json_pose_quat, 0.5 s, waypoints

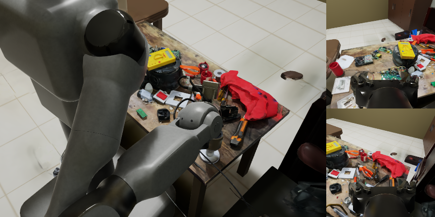R 307 -295 236, 77 23 -59, 36 -93 10, 88. L 302 318 242, 74 -27 -62, -37 -93 -3, 88. Camera -325 -591 947, 52 44 -73, 64 -77 0
{"right": {"position": [0.307, -0.295, 0.236], "rotation": [0.037, -0.873, -0.187, -0.449], "gripper": 0.088}, "left": {"position": [0.302, 0.318, 0.242], "rotation": [0.068, 0.882, -0.174, 0.433], "gripper": 0.088}}

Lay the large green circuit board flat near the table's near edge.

{"right": {"position": [0.316, -0.156, 0.200], "rotation": [-0.033, -0.769, -0.493, -0.405]}, "left": {"position": [0.326, 0.322, 0.215], "rotation": [0.058, 0.870, -0.377, 0.314]}}
